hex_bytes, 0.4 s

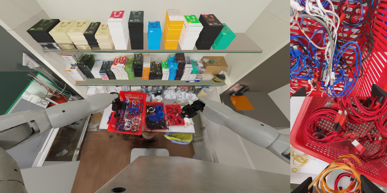R 344 770 274, -13 99 -1, -50 -6 86, 48. L -212 755 317, 1 100 4, -100 1 -3, 67. Base. Head 0 60. Camera 934, 0 86 51, 100 0 0

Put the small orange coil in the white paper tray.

48E4F694A84C763B048056DA36B8AE80175180D11B800800800800800
